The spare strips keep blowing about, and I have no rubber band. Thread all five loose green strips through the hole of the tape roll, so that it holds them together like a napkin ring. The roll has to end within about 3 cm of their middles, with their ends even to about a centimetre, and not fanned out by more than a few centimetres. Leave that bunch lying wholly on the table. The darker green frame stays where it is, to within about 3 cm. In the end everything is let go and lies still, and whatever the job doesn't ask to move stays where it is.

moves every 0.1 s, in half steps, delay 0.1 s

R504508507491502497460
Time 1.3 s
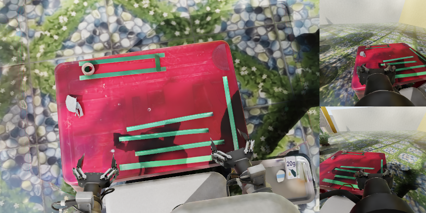C577 R555810297474557578595501530088e605737160 L459814284503560580600498497088e448736138

R509518514480504496460
R511514528473506496460
R517520534468508491469
R517518541468508491481e617532647
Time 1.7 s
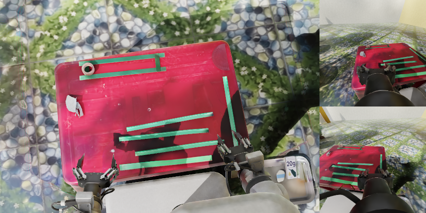C577 R557816299479572567596503527041e607742168 L459814284503560580600498497088e448736138

R515520539468508493491e699488719
R523538526458502486500e697456764
R533548523450504482500e644450769
R547548529449506479500e596446757
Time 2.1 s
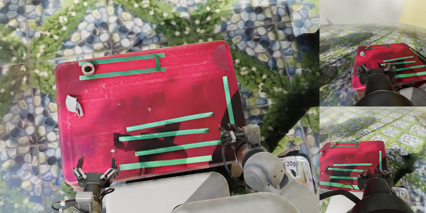C577 R557819305482584552597507522027e627745198 L459814284503560580600498497088e448736138

R553544533451508478500e555444728
R545526529467506483500e528456651
R536518533479504488500e508468603
R519520519479504492500
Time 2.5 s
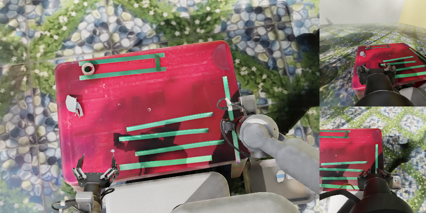C577 R563826310492596527599503516027e637737234 L459814284503560580600498497088e448736138

R518516522481504494500
R512514519486504496500e496476564
R513512515488502495500
R513512513490502495500
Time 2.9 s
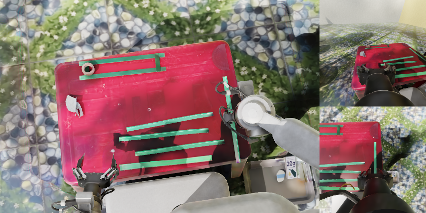C577 R565829312496599514599502514027e636733248 L459814284503560580600498497088e448736138

R510512511490502495500
R507512508488502495500e492472553
R508508512491502497500e494474546
R507504508
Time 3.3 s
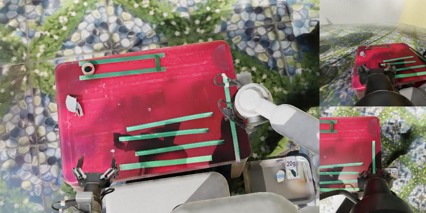C577 R566832314499600506599500512027e635729256 L459814284503560580600498497088e448736138

R503502503
hold
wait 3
R499510496
R500518494
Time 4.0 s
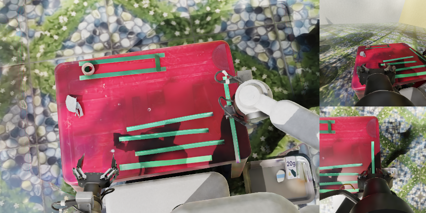C577 R567832315499600505599500512027e634728259 L459814284503560580600498497088e448736138

R501522491
R502518493e500480521
R501512496e502470527
R507508502
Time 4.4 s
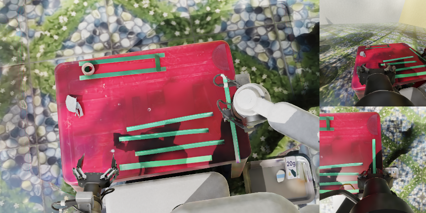C577 R566836313499600505599501512027e634727260 L459814284503560580600498497088e448736138

R504512501
R503510501
R502508499e498480520
R502510499e498476526
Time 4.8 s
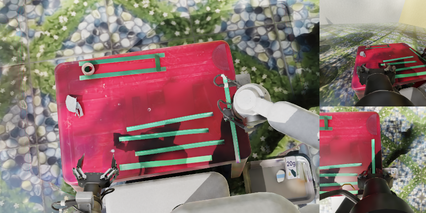C577 R566837314499600506599500512027e634725262 L459814284503560580600498497088e448736138

R505510496
R506510494
R506510494
R506510494
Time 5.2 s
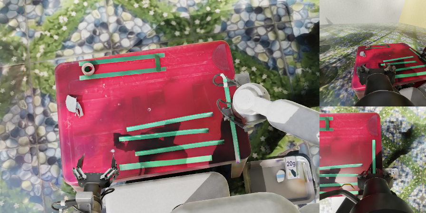C577 R566837315499600506599501512027e634722265 L459814284503560580600498497088e448736138

R506510494
R506510494
R506510494
R506510494
R506510494
R506510494
R506510494
R506510494
R506510494
R506508494499500498480
R506508494499500498480
R504506492497500499487
R502504493498500501494e499480515
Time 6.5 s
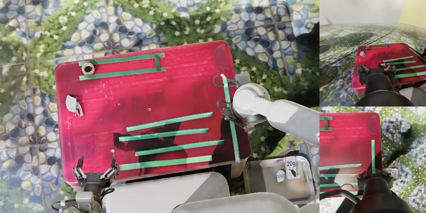C577 R566837315499600506599500512013e634721265 L459814284503560580600498497088e448736138

R500482494498498501494e506468517
R498460494499496498494
R484460503502486499490
R470474504501476502490
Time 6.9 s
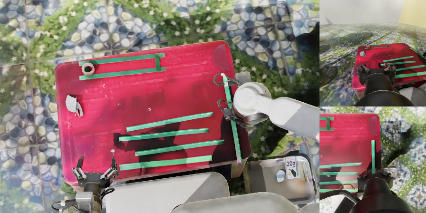C577 R566833314500600505599499515013e634717268 L459814284503560580600498497088e448736138

R459488503501468502490e482482535
R453496503500464500490e473478547
R455498504500462500490
R456500508500462500490
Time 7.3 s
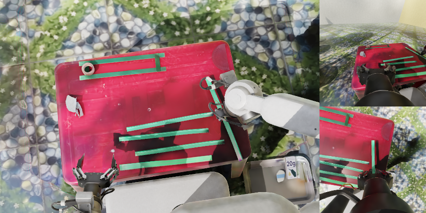C577 R557831314497600504592501538013e630713275 L459814284503560580600498497088e448736138

R463500508501462497490e449436575
R463498510501462497490
R463498510501462497490
R461500510502462499490
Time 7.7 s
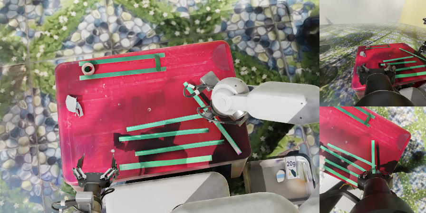C577 R548831315496600503578501563013e620703289 L459814284503560580600498497088e448736138

R461500509502462499490
R465502507501464497490e434458544
R460502507500464500490e431462541
R461500510502462499490
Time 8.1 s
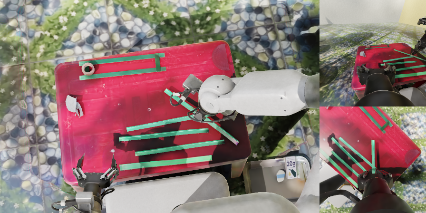C577 R538831316495600502557501582013e607695298 L459814284503560580600498497088e448736138

R461502510502462499490
R458502505500464500490
R461502509499464498490e419464528
R459502509502462499490e408456528
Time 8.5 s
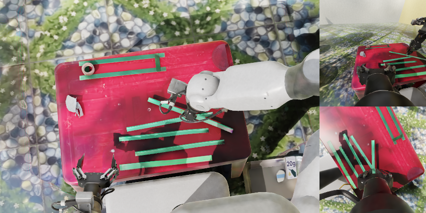C577 R529831317494600501532501595013e595691303 L459814284503560580600498497088e448736138

R461502515504462499490
R467504509501466497490
R477502507500480500490
R479502507500482500490e449480506
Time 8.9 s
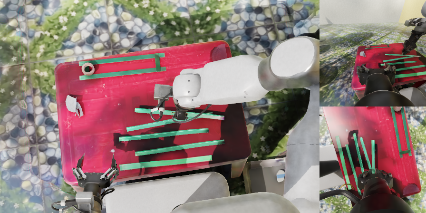C577 R521832318495600500507500600013e579685307 L459814284503560580600498497088e448736138

R479504507502480499490e445480505
R477500507502480499490
R487502504500484500490
R485502505500488500490
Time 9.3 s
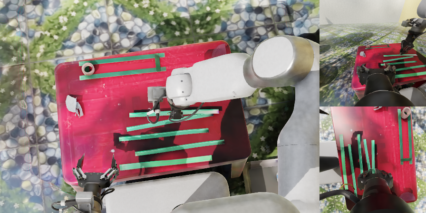C577 R516832318495600499494500600013e571682308 L459814284503560580600498497088e448736138

R487502504500488500490
R487502504500488500490
R486502502500488500490
R489500504502490499490
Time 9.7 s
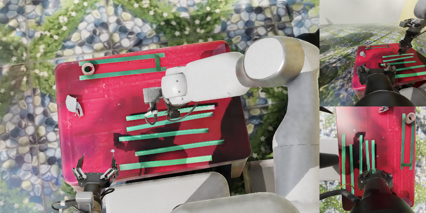C577 R513833319495600498485501599013e567682308 L459814284503560580600498497088e448736138

R496500501e506508500
Re513508500
R497502497
R497500497
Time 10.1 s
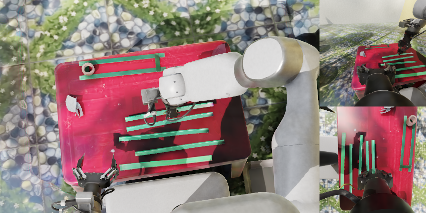C577 R513833319496600499481500598013e567683308 L459814284503560580600498497088e448736138

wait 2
R500504481
R505506465
R509508455
R507506462
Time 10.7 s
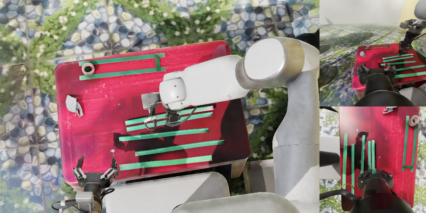C577 R513833316495600500481499598013e568684308 L459814284503560580600498497088e448736138

R503510478
R501514491
R502510499500498500514
R501504504501498502514
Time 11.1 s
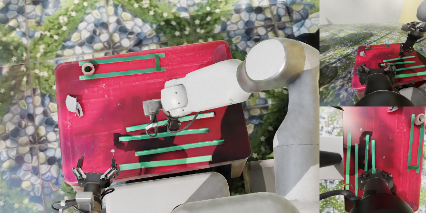C577 R514835311495600499481500598014e568685308 L459814284503560580600498497088e448736138

R503504501500500500511
R504506501
R503508501
R503508501
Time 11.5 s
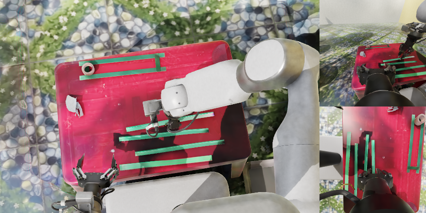C577 R513836312495600499481500598026e568686308 L459814284503560580600498497088e448736138

R503506501
R503504501
R503502501500500500481
R503504501500500500481
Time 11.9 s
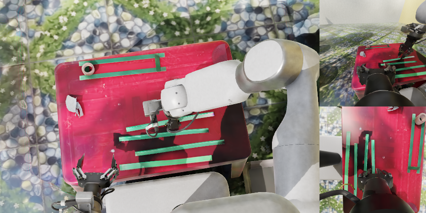C577 R513837312495600499481500598022e568687308 L459814284503560580600498497088e448736138

R503504501500500500488
R504504499500500500493
R499490496500502500493
R494476496500502500493
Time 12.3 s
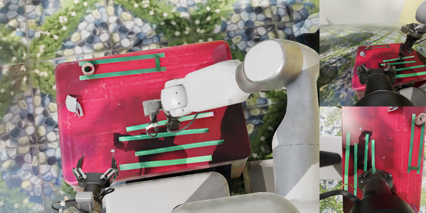C577 R514837312495600499481500598014e568686308 L459814284503560580600498497088e448736138

R484478490500504500490
R477488488500506500490
R480496483500506500490
R481496485
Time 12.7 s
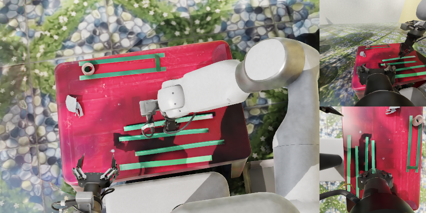C577 R511834310495600499485500599014e568685308 L459814284503560580600498497088e448736138

R485496486499504503490
R484496488
R488498489500504500490
R486496490500504500490
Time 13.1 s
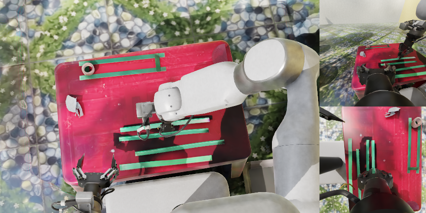C577 R509833309495600500488500599013e568686308 L459814284503560580600498497088e448736138

R489498491e485494501
R494498496e487492500
hold
hold
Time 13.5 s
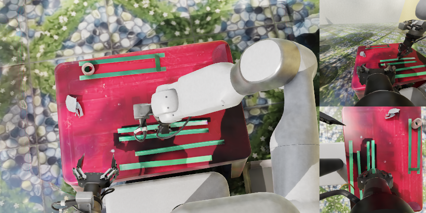C577 R507833307494600499489500599013e566686308 L459814284503560580600498497088e448736138

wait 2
R501502485
R505506469
R504508461
R502506466
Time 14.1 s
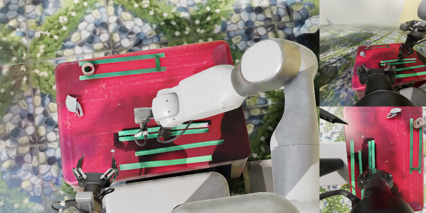C577 R508834304495600500489499599013e566686308 L459814284503560580600498497088e448736138

R498508482
R499512492e487504500
R499508498500502500514e485498501
R501502504502500499514
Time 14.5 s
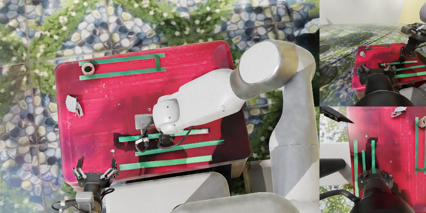C577 R508836300494600499489500599014e566687308 L459814284503560580600498497088e448736138

R502502506500500500511
R506506504
R506508504
R504508501
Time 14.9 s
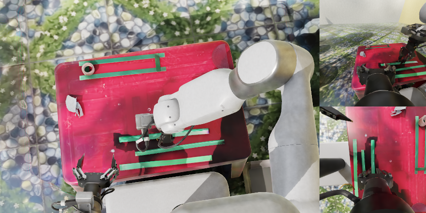C577 R508836301495600499489500599026e565687308 L459814284503560580600498497088e448736138

R503506501
R501504504
R501502502500500500481
R500502500500500500480
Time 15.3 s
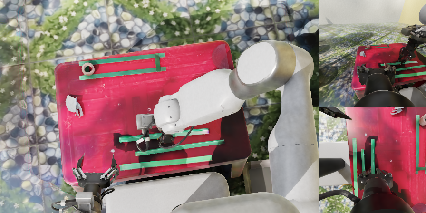C577 R509837301495600499489500599022e565688308 L459814284503560580600498497088e448736138

R500504500500500500488
R500504500500500500494
R508490498500500500494
R515476495500498500494
